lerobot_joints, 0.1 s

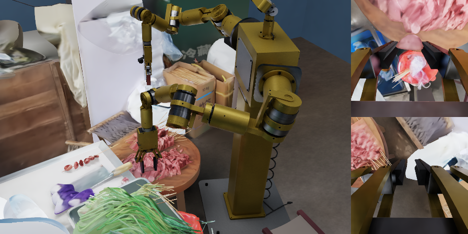R joints -38 34 67 -97 70 124 35, 430 -452 237, 1 2 -100, 5 -100 -2, 19. L joints -11 91 47 -62 -127 58 17, 464 131 109, 0 0 -100, -98 -19 0, 48. Camera 497 1558 1369, -9 -82 -56, -99 11 0
{"right_j1.pos": -38.1, "right_j2.pos": 34.2, "right_j3.pos": 67.0, "right_j4.pos": -97.2, "right_j5.pos": 69.5, "right_j6.pos": 124.4, "right_j7.pos": 34.7, "right_grip.pos": 21, "left_j1.pos": -11.3, "left_j2.pos": 91.3, "left_j3.pos": 47.1, "left_j4.pos": -61.7, "left_j5.pos": -127.0, "left_j6.pos": 58.4, "left_j7.pos": 16.6, "left_grip.pos": 52}

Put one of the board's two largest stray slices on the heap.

{"right_j1.pos": -38.1, "right_j2.pos": 34.2, "right_j3.pos": 67.0, "right_j4.pos": -97.2, "right_j5.pos": 69.5, "right_j6.pos": 124.4, "right_j7.pos": 34.7, "right_grip.pos": 20, "left_j1.pos": -7.7, "left_j2.pos": 96.3, "left_j3.pos": 45.2, "left_j4.pos": -58.8, "left_j5.pos": -121.2, "left_j6.pos": 54.0, "left_j7.pos": 17.2, "left_grip.pos": 47}
